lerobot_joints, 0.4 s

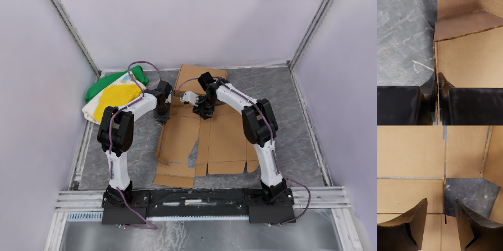R joints 29 129 105 -50 -19 -53, 406 -49 54, 7 41 -91, 99 -10 3, 42. L joints -22 117 84 -43 -4 -15, 375 156 37, 25 -3 -97, -12 -99 0, 2. Camera -163 -2 982, 48 3 -88, -1 -100 -4
{"right_j1.pos": 28.9, "right_j2.pos": 128.8, "right_j3.pos": 104.6, "right_j4.pos": -49.9, "right_j5.pos": -18.5, "right_j6.pos": -53.1, "right_grip.pos": 48, "left_j1.pos": -22.0, "left_j2.pos": 116.9, "left_j3.pos": 83.6, "left_j4.pos": -42.5, "left_j5.pos": -4.0, "left_j6.pos": -14.8, "left_grip.pos": 2}

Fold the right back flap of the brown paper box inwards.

{"right_j1.pos": 28.6, "right_j2.pos": 128.6, "right_j3.pos": 104.5, "right_j4.pos": -49.2, "right_j5.pos": -19.2, "right_j6.pos": -53.1, "right_grip.pos": 60, "left_j1.pos": -22.0, "left_j2.pos": 116.9, "left_j3.pos": 83.5, "left_j4.pos": -42.5, "left_j5.pos": -4.0, "left_j6.pos": -14.8, "left_grip.pos": 0}
